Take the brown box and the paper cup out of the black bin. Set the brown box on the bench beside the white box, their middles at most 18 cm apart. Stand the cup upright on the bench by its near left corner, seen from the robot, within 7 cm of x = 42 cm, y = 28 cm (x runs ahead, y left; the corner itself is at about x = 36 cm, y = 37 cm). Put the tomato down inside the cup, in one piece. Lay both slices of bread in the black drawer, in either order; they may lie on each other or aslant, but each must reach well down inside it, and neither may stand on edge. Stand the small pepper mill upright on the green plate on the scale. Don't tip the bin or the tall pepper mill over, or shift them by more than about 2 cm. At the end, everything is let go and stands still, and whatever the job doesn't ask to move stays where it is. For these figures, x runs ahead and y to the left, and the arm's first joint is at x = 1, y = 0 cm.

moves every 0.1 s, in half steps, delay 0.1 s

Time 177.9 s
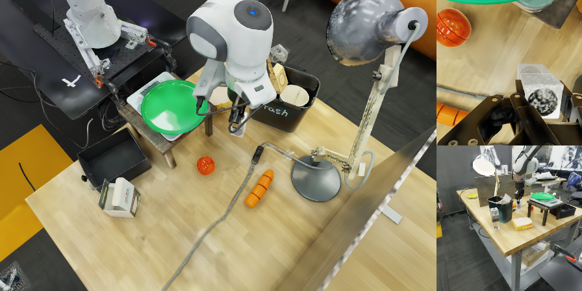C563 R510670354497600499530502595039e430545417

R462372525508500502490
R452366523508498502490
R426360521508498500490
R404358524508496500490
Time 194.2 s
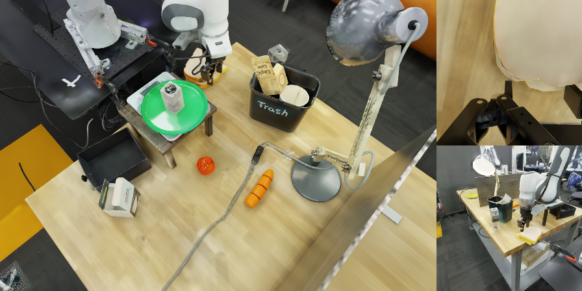C563 R493696414499600498547502588061e427538426

R490388522458498521500
R485408544450500523500
R479446564448500523500
R475476571450502523500
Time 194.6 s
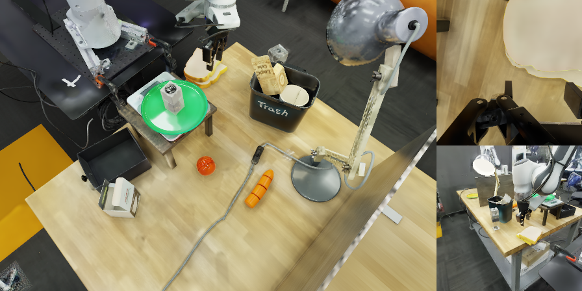C563 R492681418488597479544524586061e422531439

R475496575452502523507
R481506574452502523507
R489510574452500523507
R498516578452500523500
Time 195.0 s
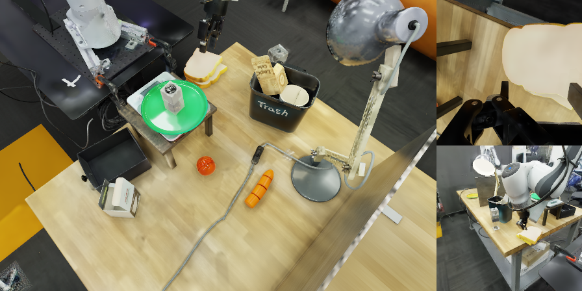C563 R485677429476586454539552576068e425530448

R500524580454500525505
R502530578454502525500
R503544568455502527505
R503554558455502527500
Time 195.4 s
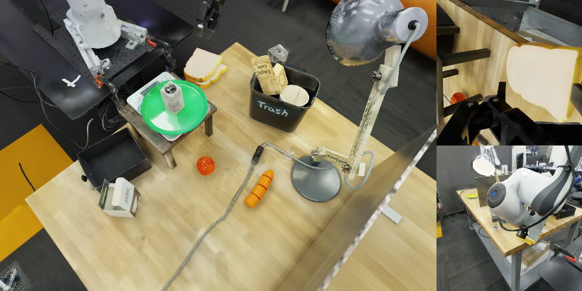C563 R482676441468568434531573560074e435536455

R505574538457502527500
R504586520458504525500
R506586506466504521500
R508580498472504519500
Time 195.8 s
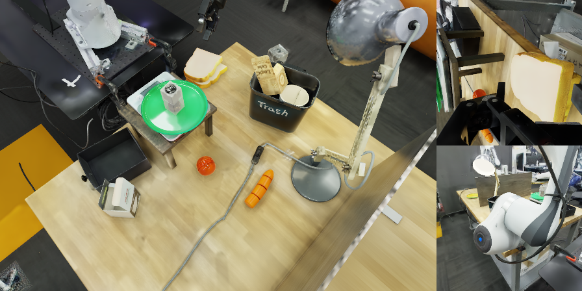C563 R480681447462548421522588542075e449549462

R510570494478504514500
R512556494482504512500
R510548496484504510500
R510542500486502508500
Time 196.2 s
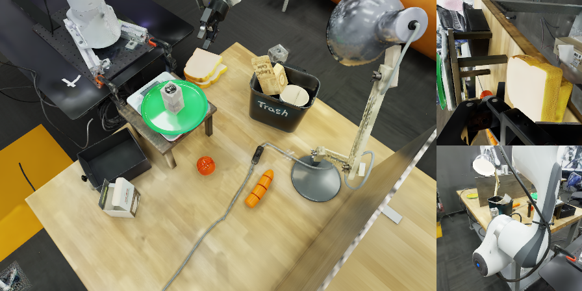C563 R480688446458536416516593532075e458562466

R508542500488502508500
R506542500488500508500
R504542500490500508500
R504536500492500506500
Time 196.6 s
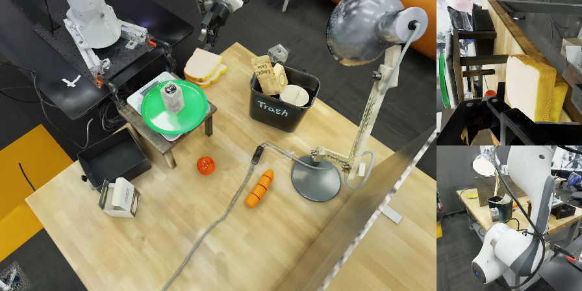C563 R480691445457530415514596526075e461568468

R504530500494502504500
R504526500
R504522502
R504520502
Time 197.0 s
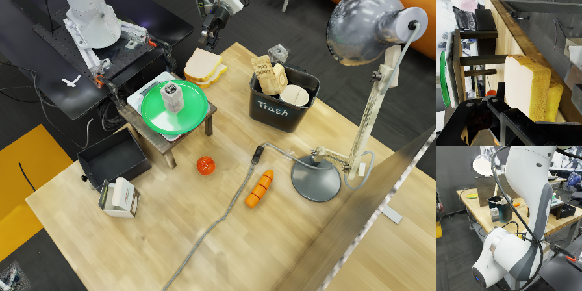C563 R480693445457527414513596524075e462571469

R502520502
R500520502
R500516502
R500508502
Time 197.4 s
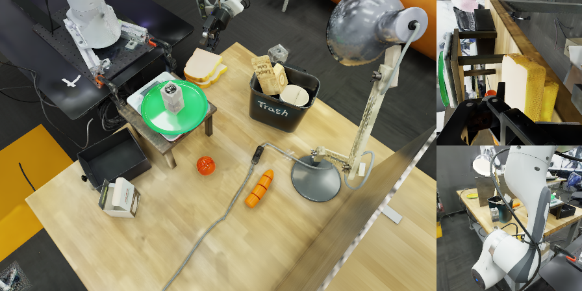C563 R481695445456526414512597523075e463573469

hold
hold
R500494500
R498496500
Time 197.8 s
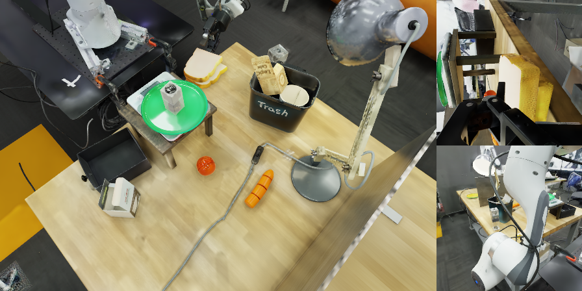C563 R481696445456525414512597522075e463575470

R498496500
R496496500
R496496500
R496496500
R496496500
R496496500
R496496500
R496496500
R498496500
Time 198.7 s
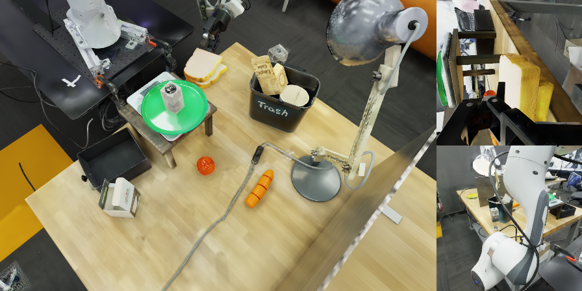C563 R481696445456526414512597523075e463575470

hold
hold
hold
hold
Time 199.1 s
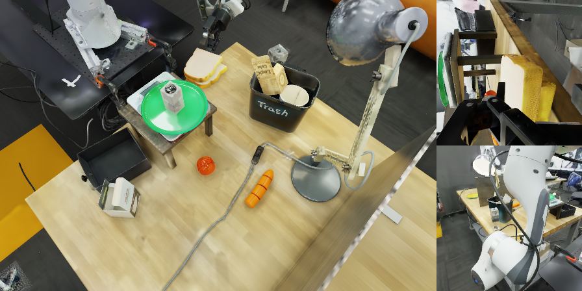C563 R481695445456526414512597523075e463574470

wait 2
R482488510502508500500
R466472521502516500500
R453456527500522500500
R449446529500524498500
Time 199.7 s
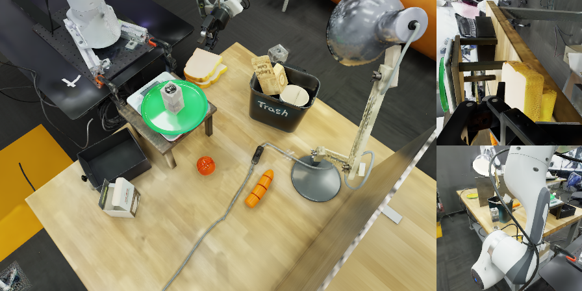C563 R478694447452526416512597523075e462572470

R448450511498518498500
R448458493498514496500
R449470469496508496500
R451480457498506496500
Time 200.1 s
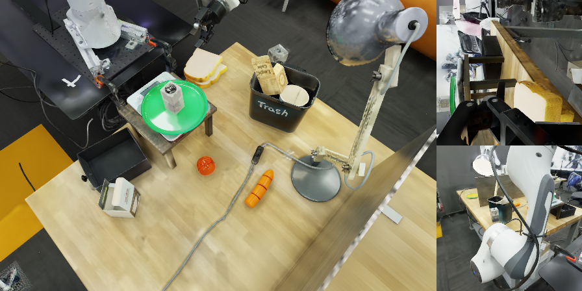C563 R471687449445526421513597522075e460567468

R463490465
R481498474
R498502482
R512504484500498494500
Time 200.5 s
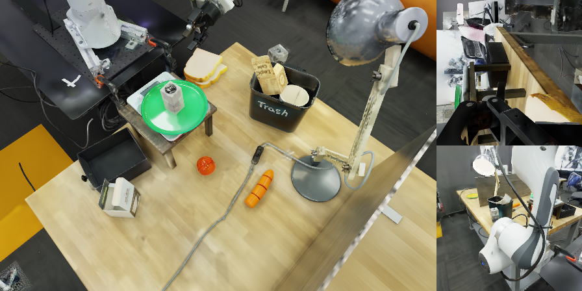C563 R466685444442525422513597522075e459563465

R522506484500498494500
R528506479500498494500
R532506477500496494500
R534508479
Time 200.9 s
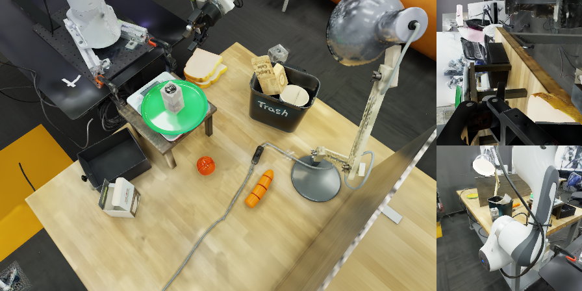C563 R466684442442525423514597521075e458562464

R534508481
R534508481
R536510481
R532510483
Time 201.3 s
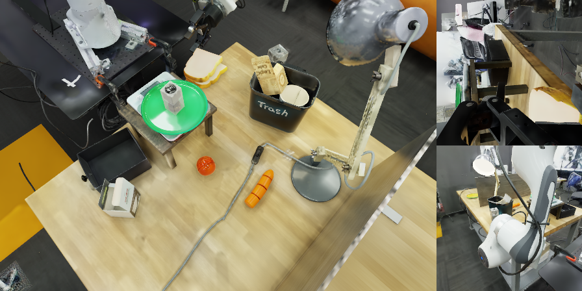C563 R469684441442526423515597521075e458562464

R528510487
R522510490
R520510492
R516512494
